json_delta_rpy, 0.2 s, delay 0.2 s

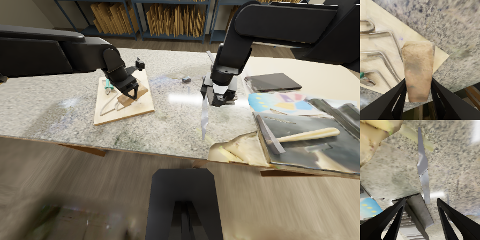R 494 -108 95, 0 1 -100, 31 95 1, 65. L 536 238 83, 3 -1 -100, -66 -75 -1, 46. Base. Camera 220 26 406, 50 0 -87, -1 -100 0

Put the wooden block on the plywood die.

{"right": {"position": {"x": -5.5, "y": -0.8, "z": -17.2}, "rotation": {"roll": -0.2, "pitch": 1.4, "yaw": -0.3}, "grip": 0.66}, "left": {"position": {"x": -1.3, "y": -2.2, "z": -4.9}, "rotation": {"roll": -0.5, "pitch": 0.1, "yaw": 0.0}, "grip": 0.00}}
